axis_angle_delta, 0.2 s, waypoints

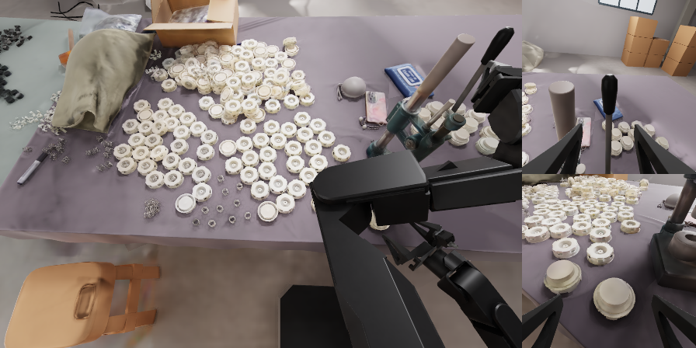R 339 5 78, 78 52 -34, 56 -83 0, 89. L 555 -61 416, 96 -26 -13, -24 -96 14, 52. Camera 191 357 699, 44 5 -90, 5 -100 -3

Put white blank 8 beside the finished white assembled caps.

right position: 0.1 -0.3 0.3; rotation: -0.13 -0.80 -0.59 0.5; gripper: 9.0
left position: 0.0 0.0 0.0; gripper: 5.2
